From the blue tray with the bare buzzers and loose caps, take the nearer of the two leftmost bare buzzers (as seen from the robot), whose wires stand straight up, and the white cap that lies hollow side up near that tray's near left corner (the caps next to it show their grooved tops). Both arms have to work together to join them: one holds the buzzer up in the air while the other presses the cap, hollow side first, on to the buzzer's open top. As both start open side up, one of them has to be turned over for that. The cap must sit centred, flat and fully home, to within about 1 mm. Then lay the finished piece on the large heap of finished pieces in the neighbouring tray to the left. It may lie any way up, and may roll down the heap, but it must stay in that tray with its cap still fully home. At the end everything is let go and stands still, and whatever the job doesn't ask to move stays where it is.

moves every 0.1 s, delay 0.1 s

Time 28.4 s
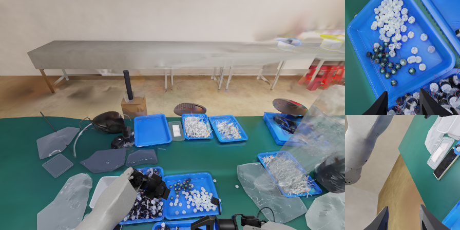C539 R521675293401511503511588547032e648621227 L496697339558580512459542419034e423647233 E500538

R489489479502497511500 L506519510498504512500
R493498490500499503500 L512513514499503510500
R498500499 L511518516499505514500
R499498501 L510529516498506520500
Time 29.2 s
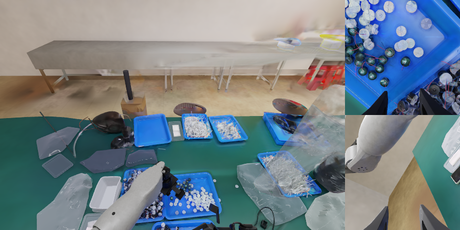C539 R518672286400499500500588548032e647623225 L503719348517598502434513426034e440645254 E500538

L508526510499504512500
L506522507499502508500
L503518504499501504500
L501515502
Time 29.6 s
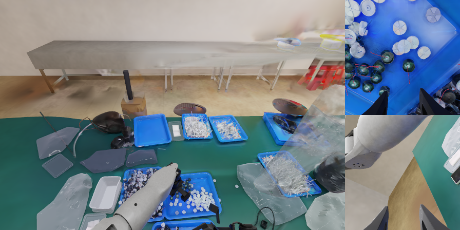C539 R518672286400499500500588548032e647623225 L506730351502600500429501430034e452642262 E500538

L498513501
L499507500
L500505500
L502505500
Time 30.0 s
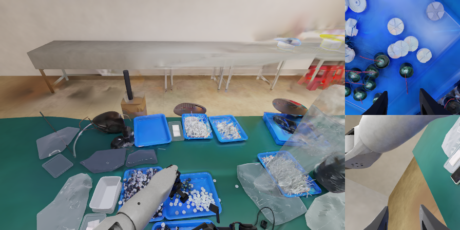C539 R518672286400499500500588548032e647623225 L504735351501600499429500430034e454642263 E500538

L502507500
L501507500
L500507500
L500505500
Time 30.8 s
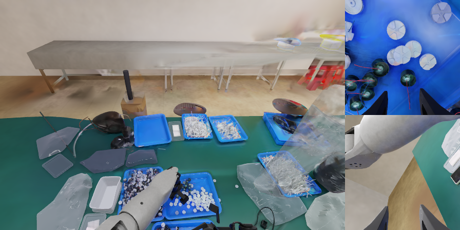C539 R518672286400499500500588548032e647623225 L505739352501600499429500430034e457642264 E500538

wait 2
L498502497
L495505495
L495510495
L497511497
L498510497
L499507499
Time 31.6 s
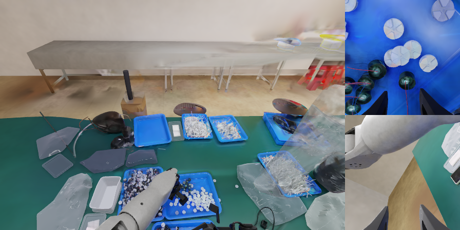C539 R518672286400499500500588548032e647623225 L503741351501600500429501430034e457642264 E500538

L503506499
L503507498
L501507500
L499505501
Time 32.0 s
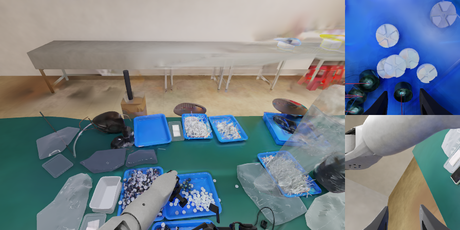C539 R518672286400499500500588548032e647623225 L504745350501600499429500430034e459642264 E500538

hold
hold
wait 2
L501499500500500500495
L500499500500500500495
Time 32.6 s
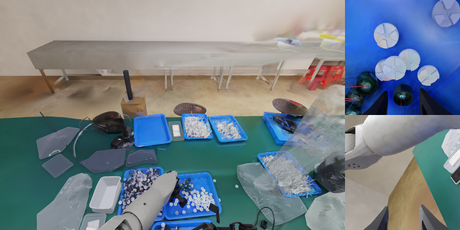C539 R518672286400499500500588548032e647623225 L503746351501600499429500430033e460641264 E500538

L500499500500500500490
L500499500500500500490
L500499500500500500490
L500499500500500500490
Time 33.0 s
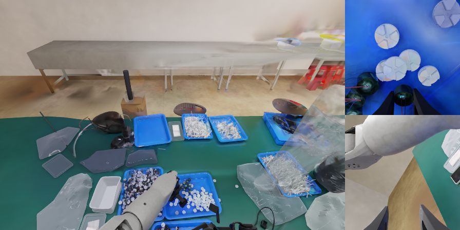C539 R518672286400499500500588548032e647623225 L504746351501600499429500430020e460641264 E500538

L500499500500500500491
L500499500500500500495
L500499500500500500495
L500494500500500500495
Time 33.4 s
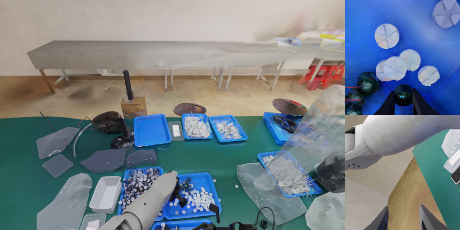C539 R518672286400499500500588548032e647623225 L504746351501600499429500430019e460641264 E500538

L500489500500500500505
L500470497
L498453494
L496453491500498491500
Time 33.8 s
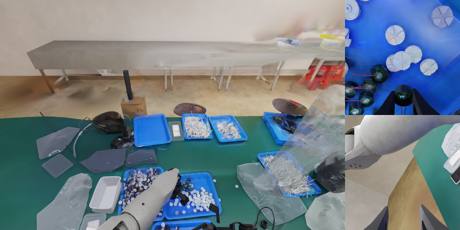C539 R518672286400499500500588548032e647623225 L506737351501600500428500431019e456642263 E500538

L493462488498497483500
L491468482497497481500
L489471477496497482500
L493472473497498482500
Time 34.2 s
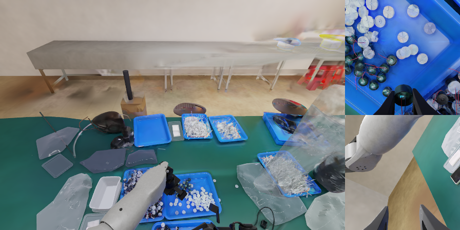C539 R518672286400499500500588548032e647623225 L505720347523597498432515428019e442645255 E500538

L494472473497498482500
L495473471497498481500
L495473470497497481500
L494474469497497482500
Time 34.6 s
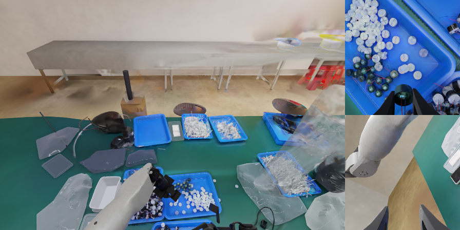C539 R518672286400499500500588548032e647623225 L504708338549587496440529425019e432647243 E500538

L493475469496498482500
L494474470497498481500
L495473471497497481500
L495474469497497481500
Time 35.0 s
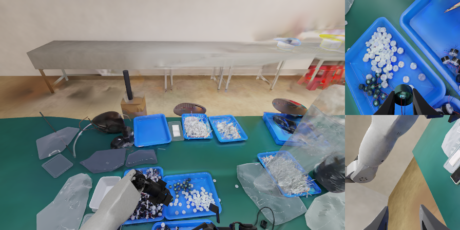C539 R518672286400499500500588548032e647623225 L503696328570571494453541422019e424648230 E500538

L496475468497498481500
L497476467497498482500
L497478466496498482500
L498479464496497481500
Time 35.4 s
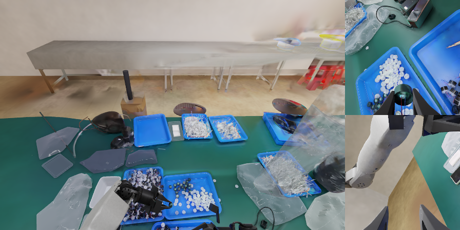C539 R518672286400499500500588548032e647623225 L502685317587549494467549419019e419648217 E500538

L498482463497497481500
L499485461497498482500e489494462
L500487460496498482500e491493463
L498492475497499489500
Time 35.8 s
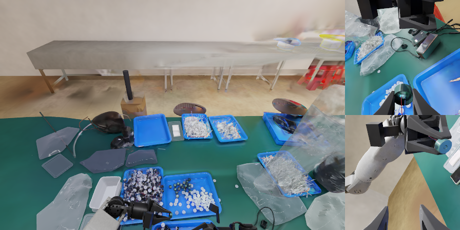C539 R518672286400499500500588548032e647623225 L502677303597524496484552416019e416647204 E500538

L501494476498498489500
L504491477499498488500
L504489479498498488500
L509496481498499493500
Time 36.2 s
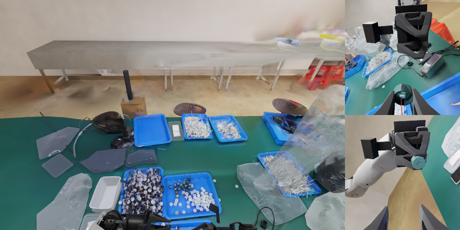C539 R518672286400499500500588548032e647623225 L502673295600507498495552415019e415646195 E500538

L513496487499500496500
L514494490499500497500
L511495493
L507496495500499498500
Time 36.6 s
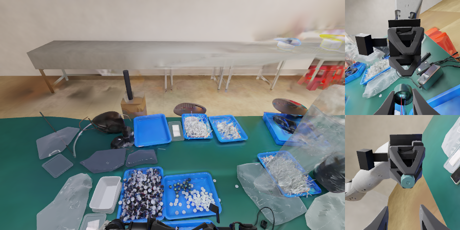C539 R518672286400499500500588548032e647623225 L507672289600502498497551414019e417646190 E500538

L506498495e509502492
L506498494
L507497495
L506497495500500499500
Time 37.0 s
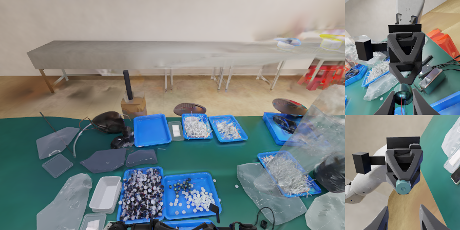C539 R518672286400499500500588548032e647623225 L509671288600500499499551414019e419647188 E500538

L504498496
L502499498
hold
hold
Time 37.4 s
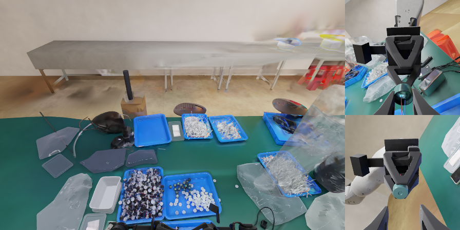C539 R518672286400499500500588548032e647623225 L510671287600500499499551414019e421647188 E500538

hold
L505501499
L510502499
L512502499
L511501500
L506501501
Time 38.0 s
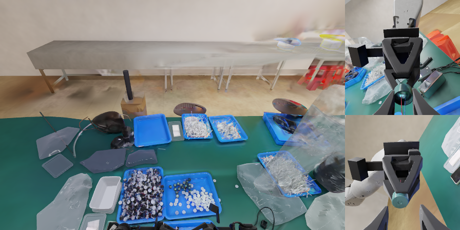C539 R518672286400499500500588548032e647623225 L514671286600499498499552414019e423648187 E500538

L505501501
L506500501
L508499501
L508499501
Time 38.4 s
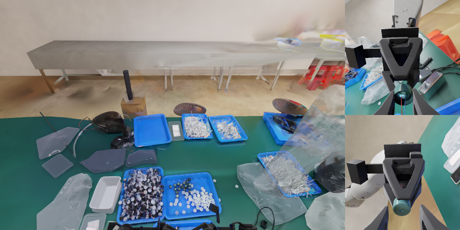C539 R518672286400499500500588548032e647623225 L516672286600499499499551414019e425649187 E500538

L505499501
hold
hold
hold
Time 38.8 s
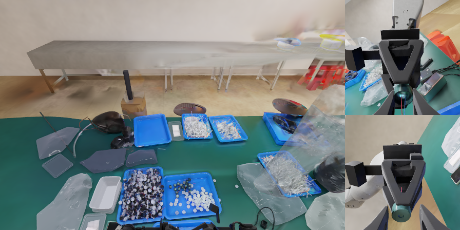C539 R518672286400499500500588548032e647623225 L518672286600499499499551414019e426649187 E500538

L500500502
L499501503
R500499500500500500495 L500501503
R500499500500500500495
R500499500500500500490
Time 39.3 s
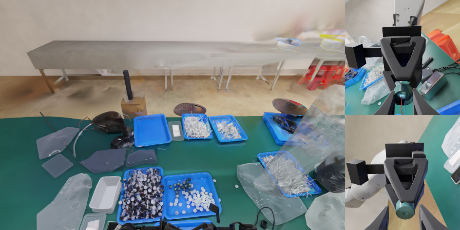C539 R518672286400499500500588548030e647623225 L518673287600500499499551414019e426650188 E500538

R500499500500500500490
R500499500500500500490
R500499500500500501490
R500499500500500501491
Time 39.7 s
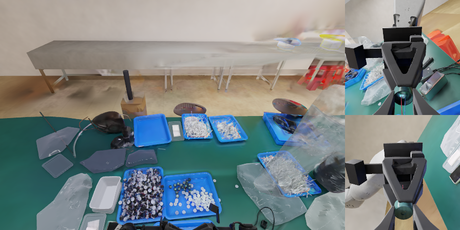C539 R518672287400500501500588548018e647623225 L518672287600499499499551414019e426650188 E500538

R500498500500500501495
R500498500500500500495
R500499500500500500495
R500499500500500500505
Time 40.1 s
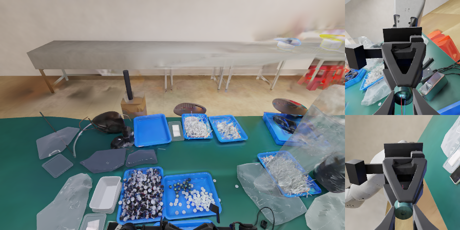C539 R518672287400500500500588548018e647623225 L518672287600499499500551414019e426650188 E500538

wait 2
L499499500499500500515
L499499500500500500515
L500499500500500500511
hold
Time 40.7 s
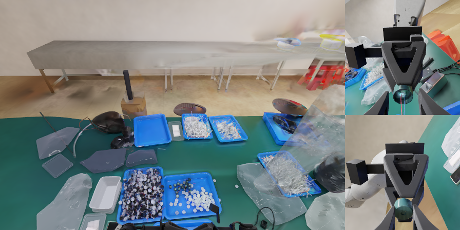C539 R518672287400499500500588548018e647623225 L518673287600499499500551414032e426650188 E500538

hold
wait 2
L486500504501501502500
L472502509503503505500
L471503511503503506500
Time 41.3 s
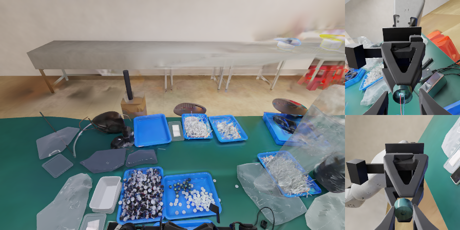C539 R518672287400499500500588548018e647623225 L516673287600500498498551414033e425649189 E500538

L475505520506504510500
L482506524508507513500
L488507530509508516500
L491505535509508516500
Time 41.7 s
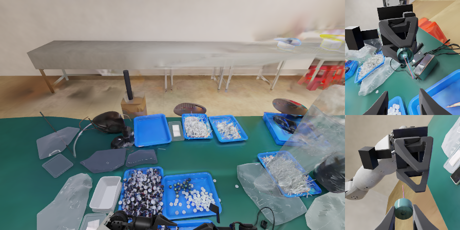C539 R518672287400499500500588548018e647623225 L507676294598515491483556419033e418648198 E500538

L494507535509508516500
L497508535509508516500
L499510534509508516500
L501512533509508515500
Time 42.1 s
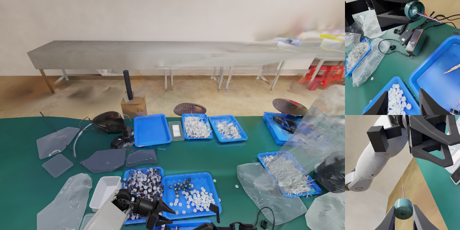C539 R518672287400499500500588548018e647623225 L505681305590539483461559429033e418648214 E500538

L502515531509508515500
L504517528509508515500e506495538
L505520524509508515500e506495535
L503521523509509515500
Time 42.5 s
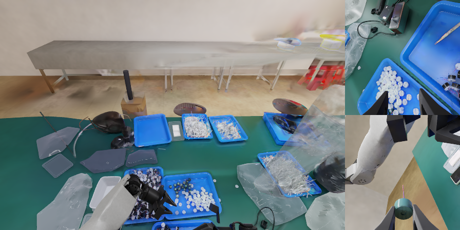C539 R518672287400499500500588548018e647623225 L507689315577560479440556442033e421648227 E500538

L502523522509508515500
L505525518509508515500
L509527512508509515500e509495524
L509527510508508515500e506493524
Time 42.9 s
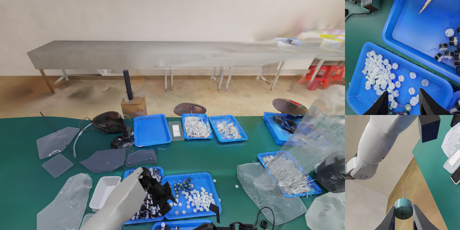C539 R518672287400499500500588548018e647623225 L507700323559578480423547457033e425647237 E500538

L505529510508508515500
L500525516509507515500
L504526514509508515500
L509527510509509515500e511493523
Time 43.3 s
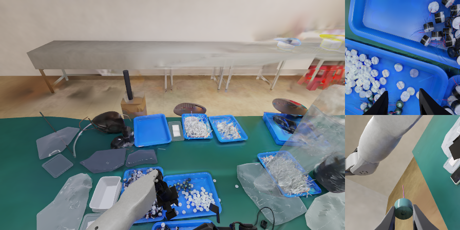C539 R518672287400499500500588548018e647623225 L507713326537591484410532471033e429646244 E500538

L512528507508509514500e511492524
L504527511508508515500
L499525517510506516500
L503524511508507514500
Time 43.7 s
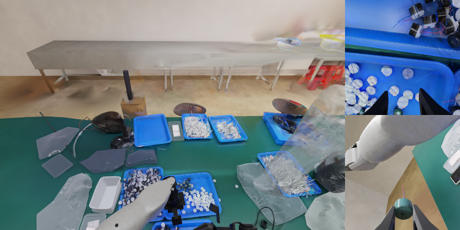C539 R518672287400499500500588548018e647623225 L510726328515599491402513486033e435645251 E500538

L507516503504505508500e511495514
L507513501502502503500e506494512
L501512504
L494511510502500503500
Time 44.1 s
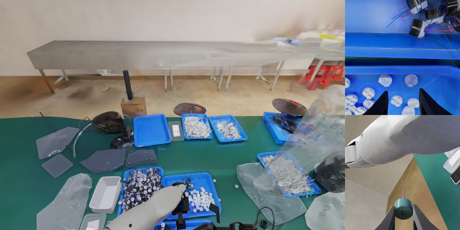C539 R518672287400499500500588548018e647623225 L513734327505600496400505493033e440644255 E500538

L498509506
L502508502
L505507499
L503506500501500501500e502496507
